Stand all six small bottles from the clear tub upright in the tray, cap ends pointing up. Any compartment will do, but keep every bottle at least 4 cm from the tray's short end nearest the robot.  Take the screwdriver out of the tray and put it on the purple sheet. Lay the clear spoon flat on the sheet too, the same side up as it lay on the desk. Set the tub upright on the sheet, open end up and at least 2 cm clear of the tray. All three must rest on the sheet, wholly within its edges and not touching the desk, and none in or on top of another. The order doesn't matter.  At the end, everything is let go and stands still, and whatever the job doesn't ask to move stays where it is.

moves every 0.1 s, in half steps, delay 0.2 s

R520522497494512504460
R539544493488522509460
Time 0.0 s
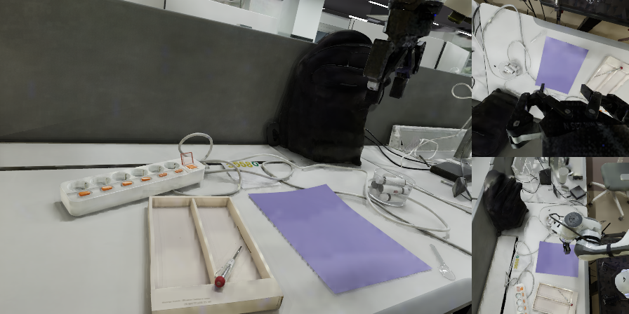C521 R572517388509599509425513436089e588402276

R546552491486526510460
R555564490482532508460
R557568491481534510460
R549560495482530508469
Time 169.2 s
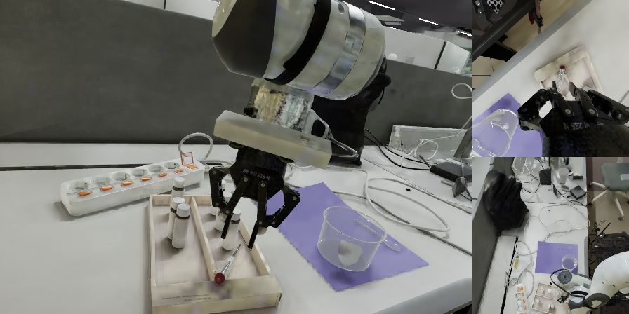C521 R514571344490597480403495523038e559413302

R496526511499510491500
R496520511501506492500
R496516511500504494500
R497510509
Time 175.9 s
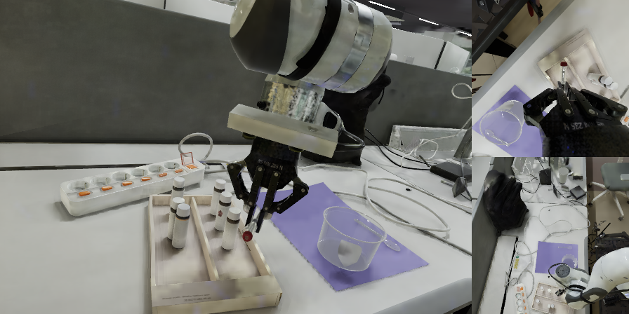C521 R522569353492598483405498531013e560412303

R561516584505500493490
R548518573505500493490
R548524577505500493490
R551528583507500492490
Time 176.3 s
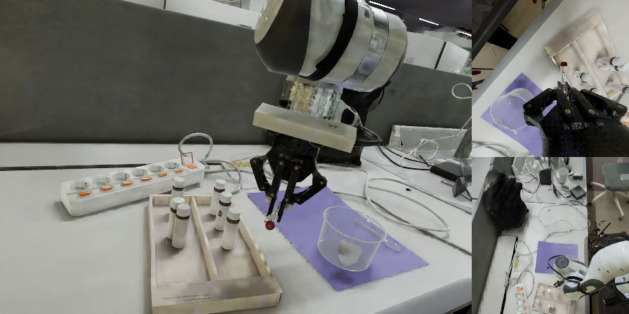C521 R531569362493599486406498534013e562413305

R555530593508498490490
R548528579507498492490
R551528583507498492490
R552528585507500492490
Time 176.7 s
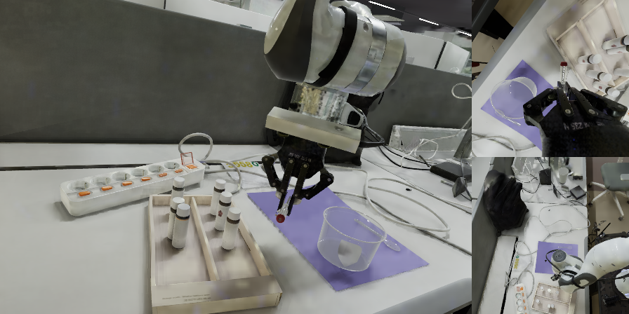C521 R537571372494599489407498536013e562415309

R557528593510500491490
R549526582507498492490
R551528583507498492490
R552530585507498492490
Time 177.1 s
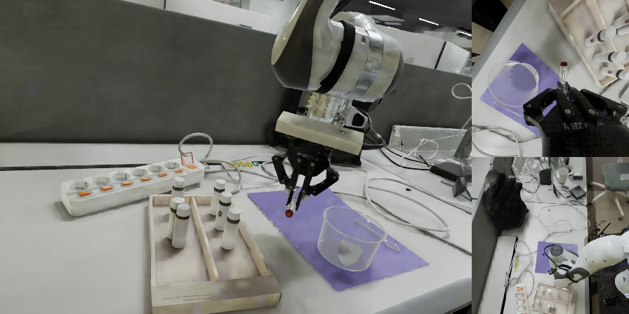C521 R543573382495600493407498537013e561418315

R555530593507500492490
R547526575507500492490
R543532569505498491490
R537534562505498493490e502538546
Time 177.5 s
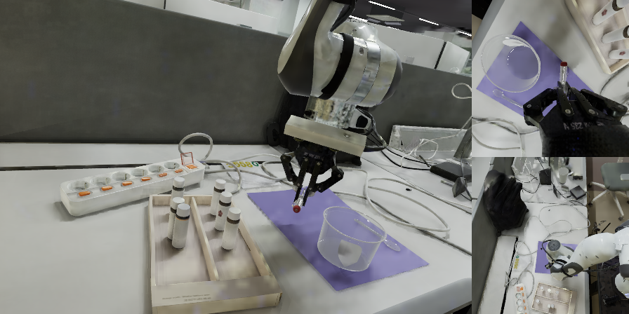C521 R549575393497600496408498538013e561422320

R532534559505498493490e503538544
R528540546504498495490
R521542535502498494490
R513542524502496494490
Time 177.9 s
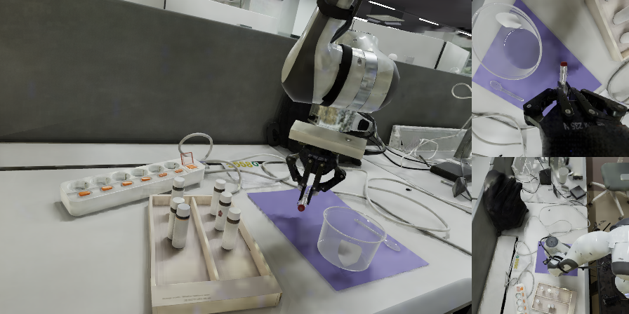C521 R554578400498600499408499540013e561426324

R508534520502496494490
R505530517501496496490
R505528515
R507528515
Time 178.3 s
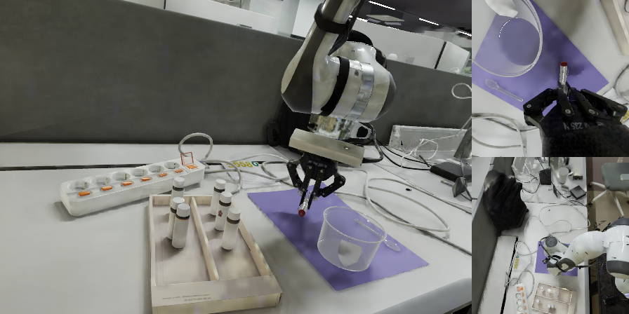C521 R555582402499600499408499540013e561429328

R508528514
R508528514
R506524513
R506518513
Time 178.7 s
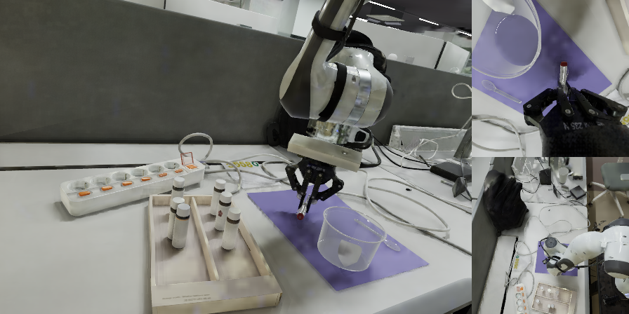C521 R556585402499600499408499540013e561431329

R504514512
R504512512
R504510512
R506510513
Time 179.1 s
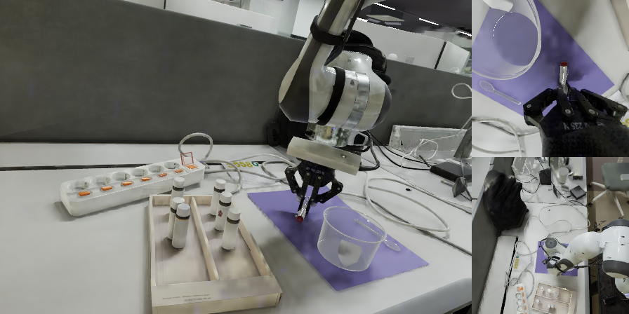C521 R556586402499600499408499540013e561432330

R505510510
R505508508
R503506503
hold
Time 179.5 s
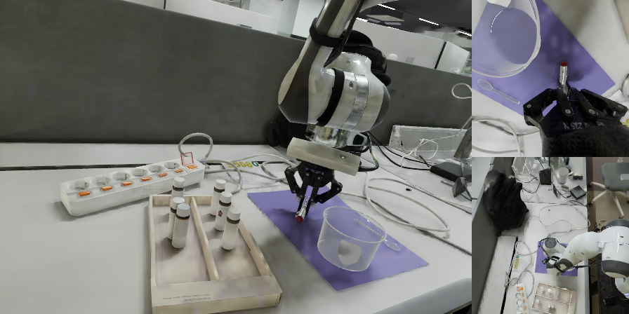C521 R556587403499600500408500539013e561432331

hold
hold
hold
R501498498500500500518
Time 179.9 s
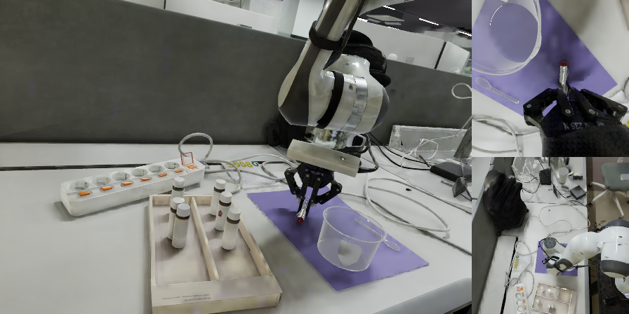C521 R556588404500600500408500538013e561433331

R501498498500500500518
R501498498500500500518
R499498497500500500509
hold
